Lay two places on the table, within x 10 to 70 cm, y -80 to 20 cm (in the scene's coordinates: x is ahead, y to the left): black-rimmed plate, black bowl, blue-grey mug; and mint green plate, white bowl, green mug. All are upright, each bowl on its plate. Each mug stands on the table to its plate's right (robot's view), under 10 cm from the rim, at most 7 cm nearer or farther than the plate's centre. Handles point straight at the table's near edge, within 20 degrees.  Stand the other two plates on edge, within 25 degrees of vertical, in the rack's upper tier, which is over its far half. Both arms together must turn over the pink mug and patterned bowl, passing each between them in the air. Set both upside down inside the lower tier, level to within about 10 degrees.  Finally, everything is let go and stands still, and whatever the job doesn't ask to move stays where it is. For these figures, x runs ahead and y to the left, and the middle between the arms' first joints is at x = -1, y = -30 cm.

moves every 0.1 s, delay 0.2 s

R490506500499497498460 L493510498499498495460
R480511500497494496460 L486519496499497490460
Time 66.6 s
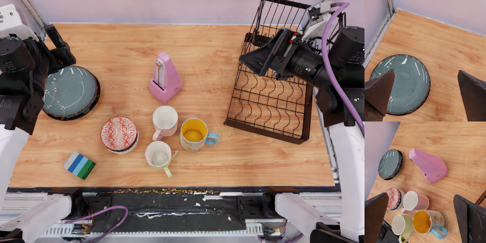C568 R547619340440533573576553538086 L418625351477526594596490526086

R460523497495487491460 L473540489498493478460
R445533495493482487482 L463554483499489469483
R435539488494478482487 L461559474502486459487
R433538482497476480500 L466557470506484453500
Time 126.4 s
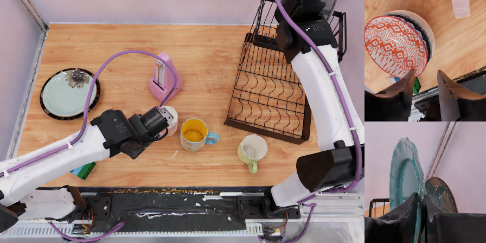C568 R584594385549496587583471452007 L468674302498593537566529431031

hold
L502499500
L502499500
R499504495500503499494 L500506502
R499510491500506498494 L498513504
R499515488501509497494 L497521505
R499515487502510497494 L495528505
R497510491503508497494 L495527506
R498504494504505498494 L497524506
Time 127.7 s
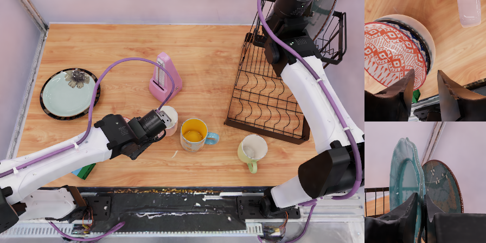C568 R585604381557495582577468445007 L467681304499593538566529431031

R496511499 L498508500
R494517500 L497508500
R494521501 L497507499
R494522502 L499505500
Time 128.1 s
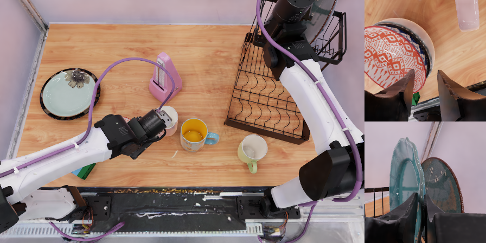C568 R585606381557494582577470444007 L467682304499593538566529431031

R496518501 L500502500
R497514501
R498509500
R499505500
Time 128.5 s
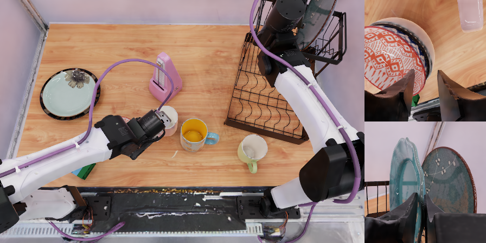C568 R583612381556494582578470445007 L466683304499593537566528430031

R500504500
R500504500
R499504500
R499504500
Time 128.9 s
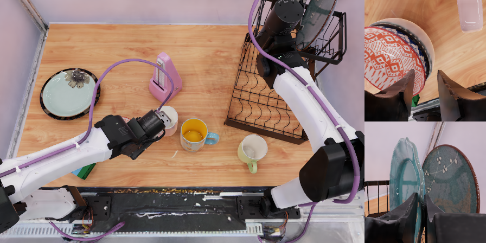C568 R583613381556493582578471444007 L466683304499593537566528430031

R499504500
R500504501
R500504502
R501504502
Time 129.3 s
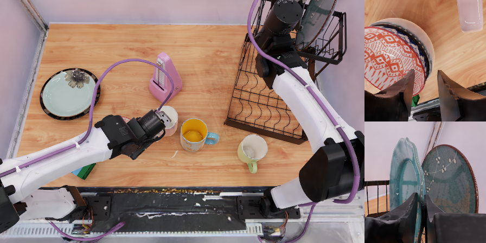C568 R583613380557493582577471443007 L466683304499593537566528430031

R500504502
R500504502
R500504502
R500504502
R501504502
R500503502
R500504501
R500503501
R501503501
R501502501
R501502501
hold
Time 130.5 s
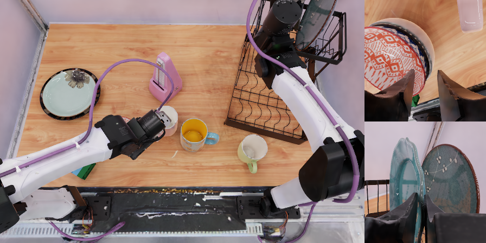C568 R583613381557493582577470444007 L466683304499593537566528430031

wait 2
R500501500499500500540 L500500500500500499470
R500501500500500500540 L500500500500500499470
R500501500499499500540 L501500500500500499481
R499505501497499499526
R498507501496498499522
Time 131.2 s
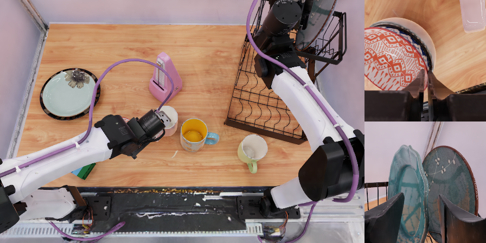C568 R583612380558491581576472442048 L466683304499593538566529430003

R498506501496498499513
R498506501496498499500
R499506501497499499500
R499504501
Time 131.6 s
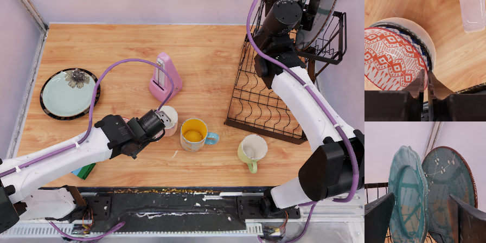C568 R583612380558492581576471442070 L466683304499593538566529430003

R492497494 L501489499
R484492486 L501477499
R475484475 L503458501499499498498
R467476465501499501500 L505442505500498496498
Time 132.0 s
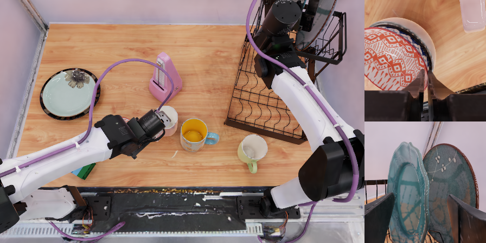C568 R582613380558493581576469443070 L466682304499593536566528430003

R466477463504493506500 L509440512501493489498
R471484467506489510500 L509449515501489484498
R472497473506479517500 L510455517499483476498
R467509479506470522500 L516452520499479467498
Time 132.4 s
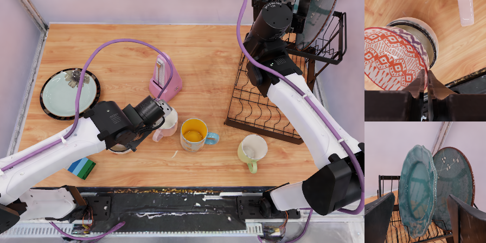C568 R571605371551492585581473449070 L469667308505593537571523433003

R457518486503461527500 L524444526500476457498
R452519489501457531500 L531438529501475451498
R449522492497455535500 L536432531503475445498
R450526493492456537500 L541426533505476441498
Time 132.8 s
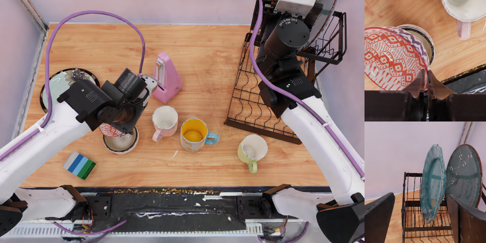C568 R565605365530494595595491469070 L469659314518592535586502450003

R447529492487457539500 L543422535506480439498
R444529490483457540500 L544418536507483437498
R443527486480458541500 L544418536508489436498
R445523483477459541500 L543418535508494435498
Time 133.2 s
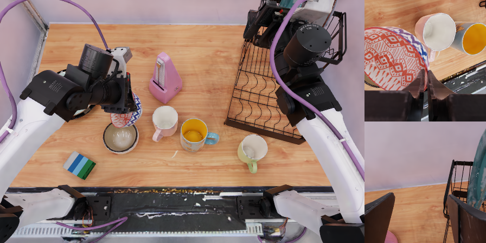C568 R551610363488504599596527511070 L474644324549573547587455478003

R446521482474461539500 L541413535511500436498
R448522483470462538500 L538406535514504437498
R449518483468463536500 L527403525518509446498
R451510482467464536500 L518407515521512456498
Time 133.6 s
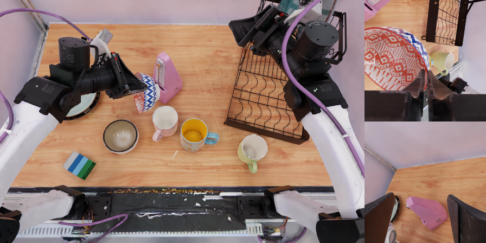C568 R537617359451514586572562531070 L480635336572542555556418490003

R452504481467467533500 L511425504519511469498
R453502480466469531500 L508442496517509480498
R457500481470474525500 L507456491514508487498
R460500482474479521500 L505466492512506491498
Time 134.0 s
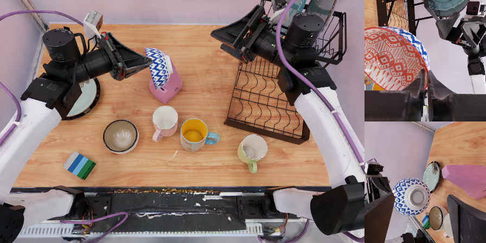C568 R524623355423520560540589521070 L483621342582513556528406480003

R459498483483485515500 L504471493511505493498
R459496486491490510500 L503474494510504494498
R471495492497494506500 L502476495510503495498
R483497498499497504500 L501480497509502496498
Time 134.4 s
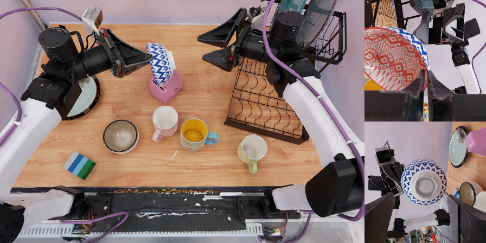C568 R513624349411520542523597504070 L484617341585507553523405477003

R494500504 L501484498507501498498
R497501505 L500487499506500499498
R497501505 L499491499504499499498
R497501505 L499493499503499500498
